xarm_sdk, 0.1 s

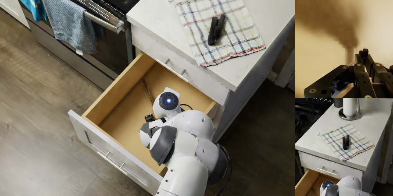R 644 -111 -405, 21 6 -98, -24 97 1, 13. Camera -57 0 1296, 43 -4 -90, -9 -100 0
arm.set_servo_cartesian([643.8, -110.8, -404.6, 179.7, 12.8, -166.0])
arm.set_gripper_position(122)

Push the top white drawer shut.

arm.set_servo_cartesian([634.3, -100.5, -424.0, 179.9, 12.5, -166.1])
arm.set_gripper_position(0)
